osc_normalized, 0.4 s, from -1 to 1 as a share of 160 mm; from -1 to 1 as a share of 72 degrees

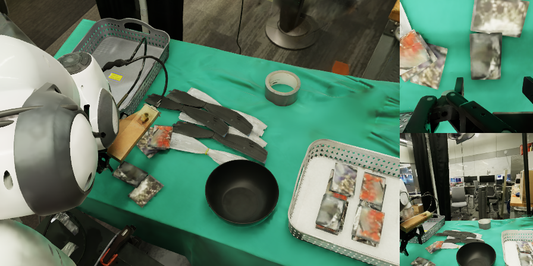R 325 239 67, 8 -6 -100, -100 -6 -7, 71. Camera 10 -227 961, 45 32 -83, 58 -82 0

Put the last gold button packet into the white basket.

[0.020, -0.054, -0.203, -0.027, 0.025, 0.009, -0.76]
